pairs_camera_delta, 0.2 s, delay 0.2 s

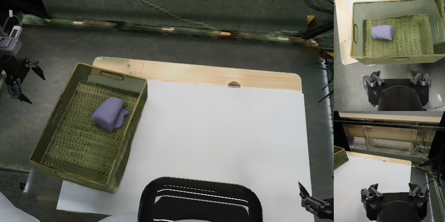R 382 178 907, -11 -46 88, 99 -15 5, 90. L -403 -62 1106, 26 50 82, -28 86 -43, 90. Camera 1130, 0 -45 -89

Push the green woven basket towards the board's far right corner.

R: grip=-40 | L: position x=+2 y=+4 z=+8 rotation rx=+0.0 ry=+0.1 rz=-0.1
